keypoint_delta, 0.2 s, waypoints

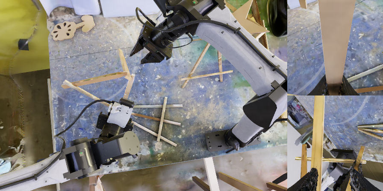R -16 583 234, -64 73 -25, 75 50 -44, 38. L -67 665 99, 20 58 79, 94 12 -33, 13. Camera 820, 0 98 20, 100 0 0

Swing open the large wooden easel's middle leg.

R546461506494496506503512522 L549497522473483520495496502
